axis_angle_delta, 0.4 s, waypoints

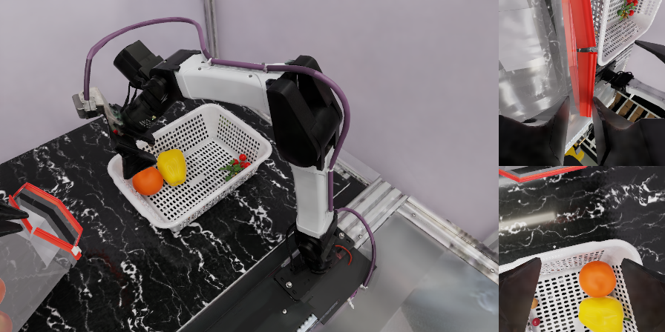R 387 -83 195, 21 79 -57, 98 -20 8, 87. L 363 125 206, 5 -74 -67, 6 -67 74, 25. Camera -126 2 698, 48 -42 -77, -66 -75 0

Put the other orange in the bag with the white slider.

right position: 1.0 -8.8 -3.9; rotation: -0.84 -0.16 -0.52 22.0; gripper: 8.8
left position: 0.0 0.0 0.0; rotation: -0.11 0.84 0.54 0.1; gripper: 0.0
